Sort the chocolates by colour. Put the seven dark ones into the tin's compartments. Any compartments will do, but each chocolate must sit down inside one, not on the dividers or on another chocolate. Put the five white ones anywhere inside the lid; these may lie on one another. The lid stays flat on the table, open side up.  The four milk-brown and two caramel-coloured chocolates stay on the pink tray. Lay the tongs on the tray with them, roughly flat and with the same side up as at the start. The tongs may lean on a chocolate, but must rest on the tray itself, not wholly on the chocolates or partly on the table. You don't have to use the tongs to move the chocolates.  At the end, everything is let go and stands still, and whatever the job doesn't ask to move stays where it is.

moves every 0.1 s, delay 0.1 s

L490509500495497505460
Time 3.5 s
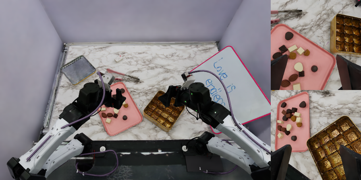C560 R535687350444545570582543537088 L476682351556540572583480447089

L480517500490493510460
L478536500480486517466
L479548503473480523493
L486554504467475525500
L490557503463472525500
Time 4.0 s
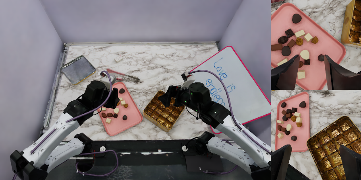C560 R535687350444545570582543537088 L472695351540563566590485460045

L490556503464469521500
L489554503466468517500
L491541502478475510500
L493530503488481505500
L495512504496488501500
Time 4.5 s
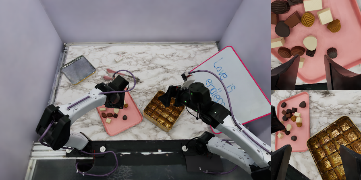C560 R535687350444545570582543537088 L471720351504594535600500490045

L496501505500492500500
L496500505501494500500
L496500505501496501500
L496500504501496501500
L496500504501496501500
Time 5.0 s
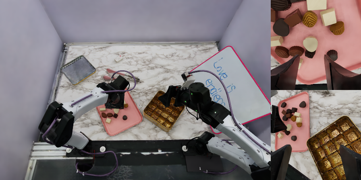C560 R535687350444545570582543537088 L470722351502594533600500496045

L496500504501497501500
L497500504
L498500503
L500499501
hold
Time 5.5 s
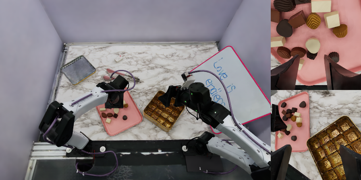C560 R535687350444545570582543537088 L469722352500594533600501499045

L501498501
L501498501
L501499501
L501498501
L501498501
L501498501
L501499501
hold
L503504503501500499500
L505510505503500498500
L504517504502500498500
L502523501
L499529497
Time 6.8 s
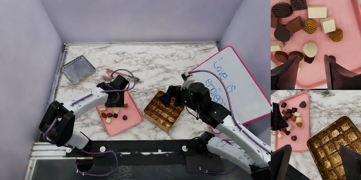C560 R535687350444545570582543537088 L471723354502593537600498499045

L498529495
L496526494498500501500
L495523492497500502500
L495517493497500502500
L496513493497500502500
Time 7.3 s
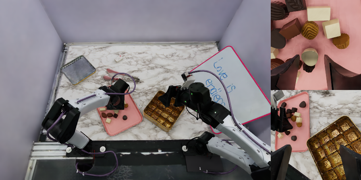C560 R535687350444545570582543537088 L470730354501593536600499499045

L496510493
L496508493
L495509492
L495509492
L495508493
L497505495
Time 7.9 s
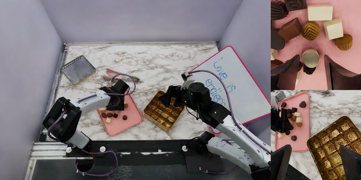C560 R535687350444545570582543537088 L470732353500594535600500499045

L499502498
hold
hold
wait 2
L501499500500500499477
L501499500500500499477
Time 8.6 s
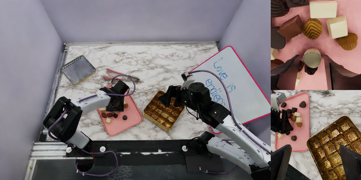C560 R535687350444545570582543537088 L469733352499594534600501499042

L501499500500500499483
L501499500500500500492
L501485500500500500492
L501472500500500500492
L495451509
L490432520
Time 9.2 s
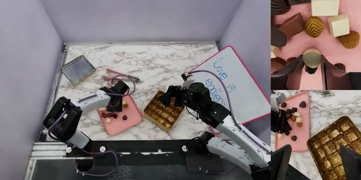C560 R535687350444545570582543537088 L469732351498595532600502499031

L474439539
L458457549500501500490
L447480553497502502490
L447494556495505502490
L452497560496507501490
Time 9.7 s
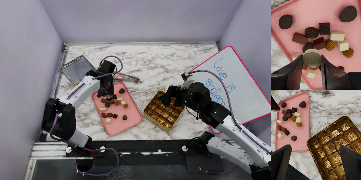C560 R535687350444545570582543537088 L455715370497593536600500508031

L455495564498508499490
L456492567500508499490
L456491568500507499490
L455493567500507499490
L455494565499506499490
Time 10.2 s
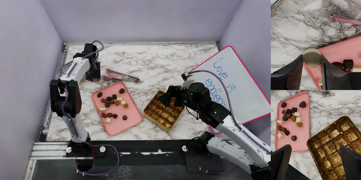C560 R535687350444545570582543537088 L435716397495594534600502509031

L454499562499506499490
L455504560498505498490
L463520551499505498490
L471534542499505498490
L486538520498505498490
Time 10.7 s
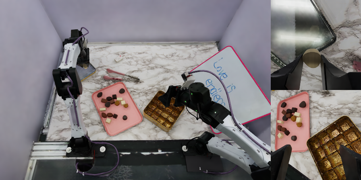C560 R535687350444545570582543537088 L415720424495593537600502510031

L496532510499505498490
L502518503500505498490
L503509502501504498490
L503504502501503499490
L503501503501503499490
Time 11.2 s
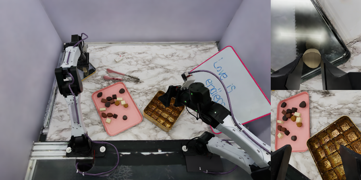C560 R535687350444545570582543537088 L413732425496595532600502508031

L503500503502503499490
L503499503502503499490
L503499503501503499490
L503496503502503499490
L503495504502503499490
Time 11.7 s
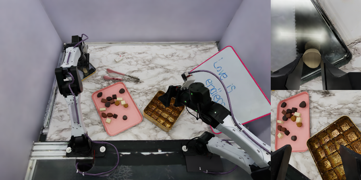C560 R535687350444545570582543537088 L413734425496595531600502508031

L503495504502502499490
L502495504
L501496503
L501495503
L500496503
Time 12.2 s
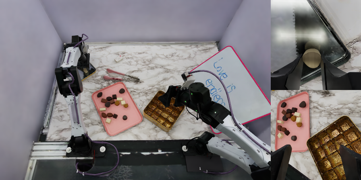C560 R535687350444545570582543537088 L413734425498595532600501505031

L500496503
L500496502
L500496502501500500514
L500497502501500500507
L500480501501500500505
L501463500
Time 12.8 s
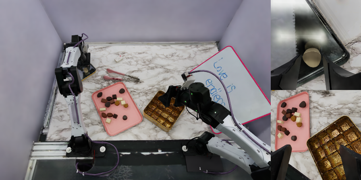C560 R535687350444545570582543537088 L413733426498594533600501505039

L514447485499498500500
L528442468497497499500
L547461442493495499500
L561472429493494499500
L567486425495492500500
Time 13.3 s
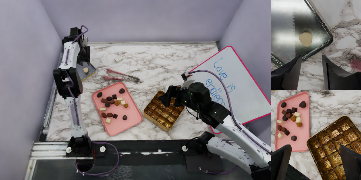C560 R535687350444545570582543537088 L424714417499594534600499506037

L564494434499490501500
L559501441501488502500
L556505442501486502500
L554505442501485502500
L554504441501485502500
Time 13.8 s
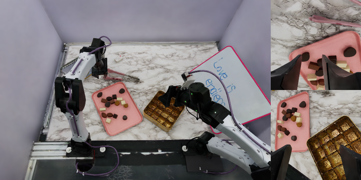C560 R535687350444545570582543537088 L452711392499595532600498509037

L554505440501485502500
L554508439500485503500
L547522443500485503500
L538534448499485504500
L517543464499486505500
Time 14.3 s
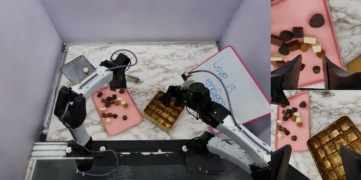C560 R535687350444545570582543537088 L478713369499594533599497513037

L501543482500487505500
L491530497502488504500
L489522502502491504500
L489516501501494505500
L487515499499495506500
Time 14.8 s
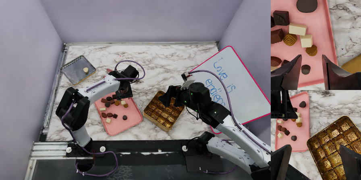C560 R535687350444545570582543537088 L482720365497594534598495521037

L486515496498496507500
L485516495498496507500
L486515495498496507500
L489511496498497505500
L494504499499499503500
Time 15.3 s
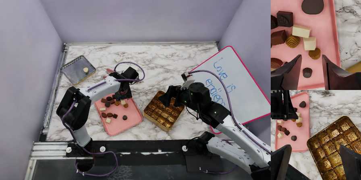C560 R535687350444545570582543537088 L479723365493594533597499524037

L497500500
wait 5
L502503500500500499500
L503507502501500498500
L503511502
L504515502
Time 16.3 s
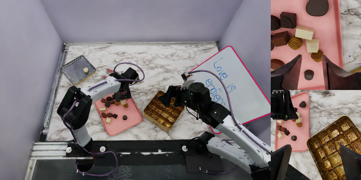C560 R535687350444545570582543537088 L478725365490594533597501525037

L505516503
L506516504
L506515504
L506515504
L504514502501501499500
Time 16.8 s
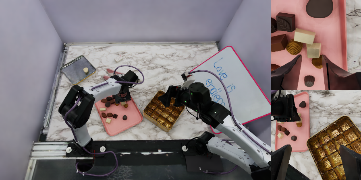C560 R535687350444545570582543537088 L478730365490594532597502525037

L503513501
L503509501
L504505502
L503504501
L503504501
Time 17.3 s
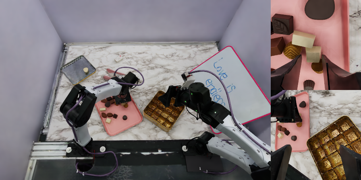C560 R535687350444545570582543537088 L478733364490594532597502525037

L503504501
L503503501
L502503500
L502502500
L502500500
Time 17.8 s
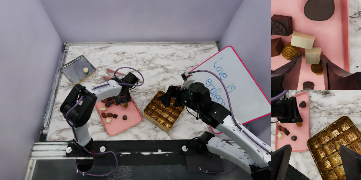C560 R535687350444545570582543537088 L478734365490594533597501525037

L502500500
L502499500
hold
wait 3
L501499500499500500478
L501499500499500500478
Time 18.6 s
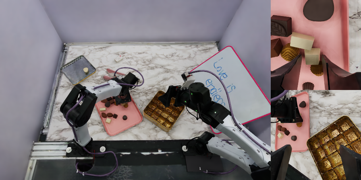C560 R535687350444545570582543537088 L478734365491594533597501525034

L501499500499500500484
L502498500499500500490
L501484500499500500490
L501471500499500500490
L492451506
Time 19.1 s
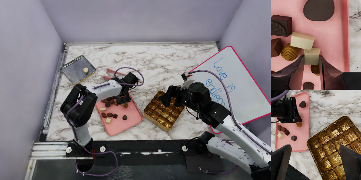C560 R535687350444545570582543537088 L478733365490594532597502525026

L482436511
L459442522
L437454532
L423475536
L422488537498503500490
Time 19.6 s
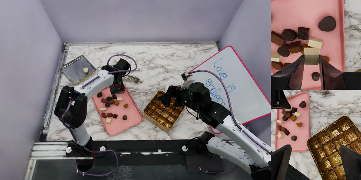C560 R535687350444545570582543537088 L467717374490594533596501528026

L428492540500506499490
L433493544501508498490
L433496547501508498490
L433496550502508498490
L432495551503508498490
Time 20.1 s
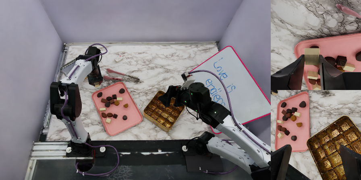C560 R535687350444545570582543537088 L436716389488595529595502530026

L432494549503508498490
L432499546502507498490
L433505544501507498490
L444522538502506499490
L454536533503506499490
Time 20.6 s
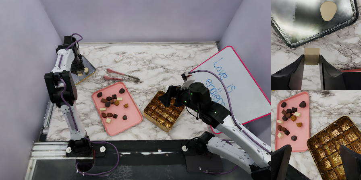C560 R535687350444545570582543537088 L408718409489594532596502527026

L475539519503505499490
L488531517505504498490
L495517513506503499490
L498511507505502498490
L499509503503501498490
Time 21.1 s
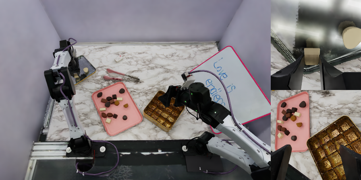C560 R535687350444545570582543537088 L399732413490595531597503523026

L499507502502501498490
L499504503502500498490
L499503503503500498490
L499503503503500498490
L499502503503500498490
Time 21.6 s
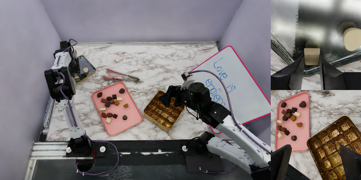C560 R535687350444545570582543537088 L400733413491595531597502523026

L498501502
L498499502
L498499501
L498498500
L500498499
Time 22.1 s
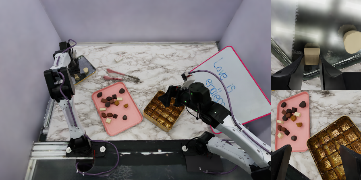C560 R535687350444545570582543537088 L399734414492594532597500523026

L500497500
L500497499
L500497500
L500497500
L500497500500500500514
L500497500500500500513
L501479499500500500512
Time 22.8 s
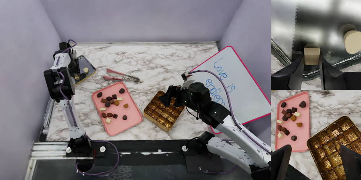C560 R535687350444545570582543537088 L399734414492594532597500523032

L501462498
L516452479500504500500
L531444462502508501500
L547455440501513501500
L558469431501516500500
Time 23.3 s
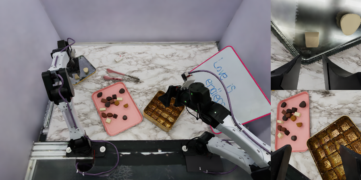C560 R535687350444545570582543537088 L404722403493595532598501520038

L563486434501519500500
L561498436501520500500
L558501439502520500500
L557498440503520500500
L556496441504520499500
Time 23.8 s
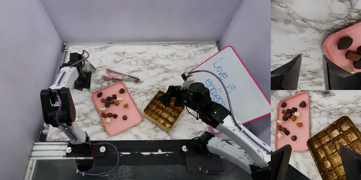C560 R535687350444545570582543537088 L426719377500595530600501497038

L556497439503519499500
L556500437502518499500
L556502433500516500500
L551507433498512500500
L546511433497508502500
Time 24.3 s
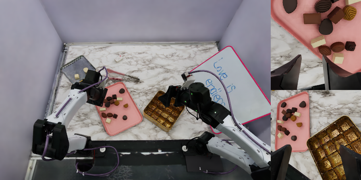C560 R535687350444545570582543537088 L449717352513593535594499467038

L528520450496501503500
L513527467496496504500
L499522486497492504500
L496514497499492503500
L499505503501495502500
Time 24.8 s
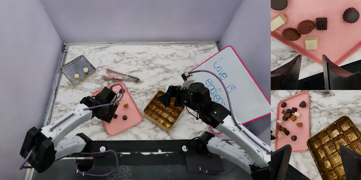C560 R535687350444545570582543537088 L460723335515594530591498459038

L501503505501496501500
L500503503501497502500
L499503503501497502500
L499503502
L499503501
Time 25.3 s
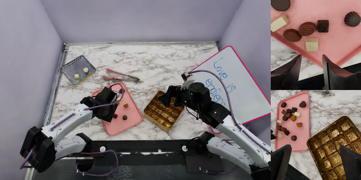C560 R535687350444545570582543537088 L460724336514594532593499463038

L499502500
hold
hold
hold
L502505501501501499500
L503510504
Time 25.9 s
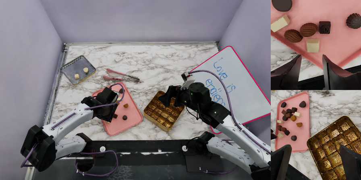C560 R535687350444545570582543537088 L459724336512594532593500463038

L503514504
L503515504
L503515503
L503515503
L502513501
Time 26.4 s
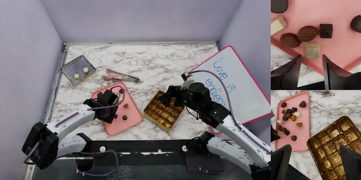C560 R535687350444545570582543537088 L459730336512594531593500463038

L501511500500501500500
L501505500
L501502501
L501500502
hold
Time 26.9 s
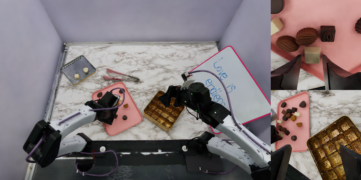C560 R535687350444545570582543537088 L459734336512594531593500463038

hold
hold
hold
L501500500500501500477
L501499500500501500477
L501499500500501500483
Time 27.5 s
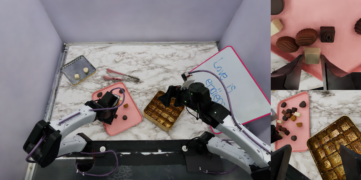C560 R535687350444545570582543537088 L459734336512594531593500463030

L501499500500500500490
L501484500500500500490
L501469500500500500490
L492449511500499500490
L484433524502497499490
L465445541501495499490
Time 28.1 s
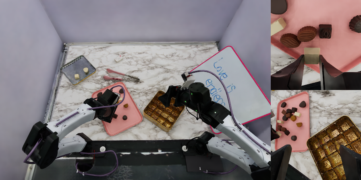C560 R535687350444545570582543537088 L459726338512594532593500463026

L450465550499494500490
L443487554497496501490
L445496558497498500490
L451496564500500498490
L452490574506499496490
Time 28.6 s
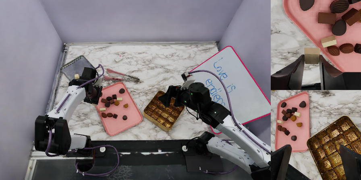C560 R535687350444545570582543537088 L439717358504595531598502479026

L452488580509497496490
L451488581509496497490
L450489580508495497490
L449489580508494497490
L447490577508493497490
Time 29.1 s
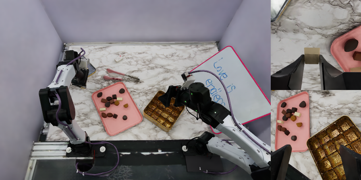C560 R535687350444545570582543537088 L418717387502594535599502489026

L447490574506492497490
L447494569504492497490
L449498566503493497490
L456515555502493497490
L462530546502494497490
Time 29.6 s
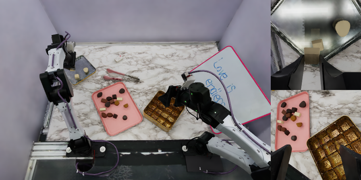C560 R535687350444545570582543537088 L395718419497590544600504500026

L477535524500495496490
L488533512500497496490
L496519500500497496490
L498507500502498497490
L499503500502498497490
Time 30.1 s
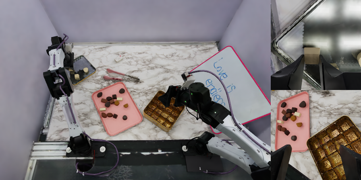C560 R535687350444545570582543537088 L388732427496591541600503503026

L498498500503498497490
L498495502503498497490
L498495501503498497490
L498495501503498497490
L498495501503498497490
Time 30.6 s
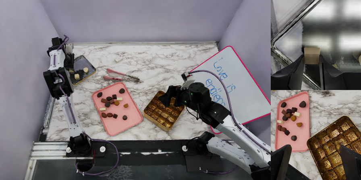C560 R535687350444545570582543537088 L388734426496591541600502503026

L498495501502498498490
L498495500
L499495500
L499495500
L499496500
